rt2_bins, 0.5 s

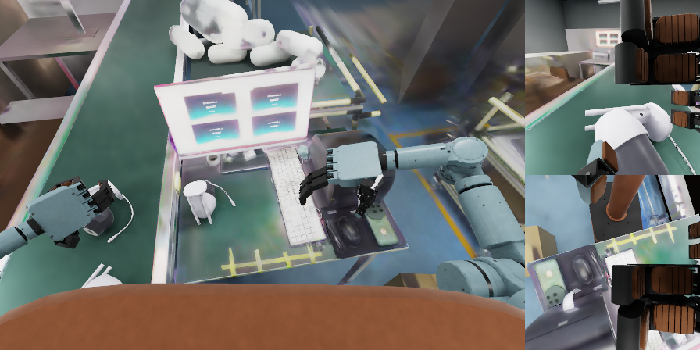R 404 -183 284, -19 -23 -96, -53 -80 29, 121, tips -78 -50 122, -114 -186 107, -89 -198 103, -14 -81 62, 6 -92 53. L 430 529 225, 52 70 -48, 84 -51 17, 91, tips -78 65 114, -96 168 113, -71 179 110, -12 83 61, 8 92 53. Base. Camera 62 3 829, 62 2 -79, 1 -100 -1

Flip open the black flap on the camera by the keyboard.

0 128 128 128 128 128 128 38 128 128 128 128 128 128 128 128 128 128 128 128 128 128 128 124 129 124 131 125 129 70 127 126 129 124 136 125 124 136 125 128 128 128 128 128 128 128 128 128
